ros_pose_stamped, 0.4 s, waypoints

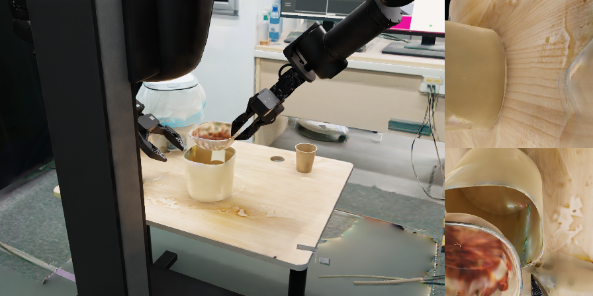R 261 -97 190, 3 65 -76, 3 76 65, 8. L 241 92 91, -2 -83 -56, 100 0 -3, 92. Camera -789 -568 680, 82 40 -42, 44 -90 0
right_pose: {position: {x: 0.2609, y: -0.0972, z: 0.1904}, orientation: {x: 0.020, y: 0.937, z: 0.347, w: 0.008}}
right_gripper: {position: 0.0077}
left_pose: {position: {x: 0.2405, y: 0.0921, z: 0.0908}, orientation: {x: 0.619, y: 0.631, z: -0.341, w: 0.320}}
left_gripper: {position: 0.0924}

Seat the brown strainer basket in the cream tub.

right_pose: {position: {x: 0.2495, y: -0.0948, z: 0.1875}, orientation: {x: 0.017, y: 0.938, z: 0.346, w: 0.002}}
right_gripper: {position: 0.0000}
left_pose: {position: {x: 0.2407, y: 0.0922, z: 0.0909}, orientation: {x: 0.619, y: 0.631, z: -0.341, w: 0.319}}
